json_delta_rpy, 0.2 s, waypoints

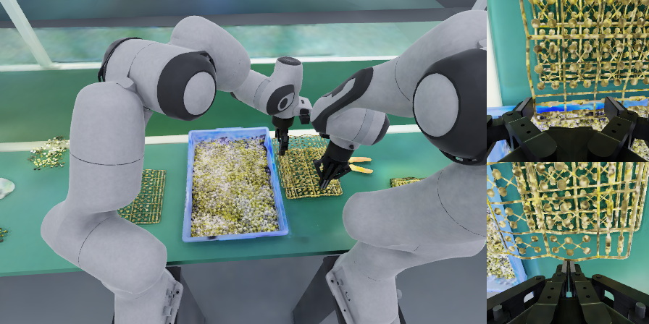R 269 -246 112, -26 24 -94, -6 -97 -23, 1. L 454 -131 97, -7 0 -100, -100 0 7, 85. Camera -236 50 858, 63 -4 -77, -7 -100 0

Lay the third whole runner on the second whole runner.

{"right": {"position": {"x": 10.1, "y": -26.0, "z": -36.7}, "rotation": {"roll": 0.2, "pitch": -0.9, "yaw": 0.0}, "grip": 0.00}, "left": {"position": {"x": -4.6, "y": -32.9, "z": -38.6}, "rotation": {"roll": 0.3, "pitch": 0.6, "yaw": 0.7}}}
